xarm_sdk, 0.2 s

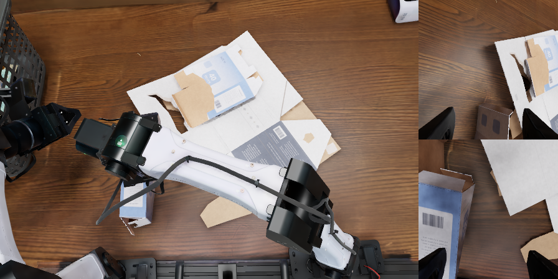R 205 117 167, 14 4 -99, 8 -100 -3, 64. L 320 297 205, 57 -35 -74, 10 -87 49, 51. Camera 9 -30 870, 33 4 -94, -7 -99 -7
right.set_servo_cartesian([205.4, 116.5, 167.4, -178.1, -8.0, 4.5])
right.set_gripper_position(532)
left.set_servo_cartesian([320.3, 297.2, 204.7, 146.5, -27.5, 23.5])
left.set_gripper_position(422)

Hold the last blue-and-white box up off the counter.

right.set_servo_cartesian([181.9, 145.6, 170.9, -177.0, -5.4, 0.2])
right.set_gripper_position(536)
left.set_servo_cartesian([320.4, 297.2, 204.5, 146.5, -27.5, 23.5])
left.set_gripper_position(419)
